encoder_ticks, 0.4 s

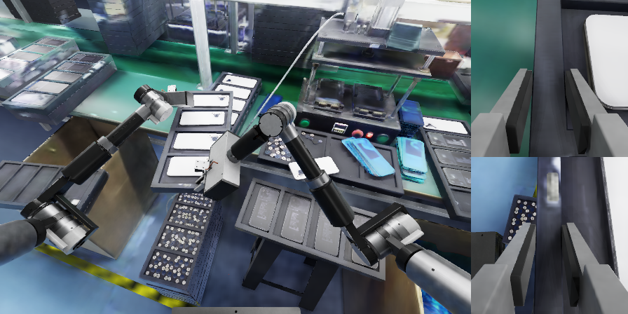R joints 142 -99 -123 -80 50 98 -34, 491 102 127, 4 60 -80, 100 -4 2, 15. L joints -130 -88 132 -77 1 65 -44, 874 216 121, 75 -9 -65, -4 -100 8, 19. Torso joints 492. Base. Head 0 50. Camera 147 -2 653, 65 0 -76, 0 -100 0
3668,920,651,1133,2614,3160,1662,15,566,1045,3552,1175,2059,2793,1545,19,492,0,0,2048,2048,2617

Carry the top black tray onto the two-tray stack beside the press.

3676,914,631,1144,2593,3131,1699,0,546,1041,3551,1222,2020,2741,1584,0,492,0,0,2048,2048,2616
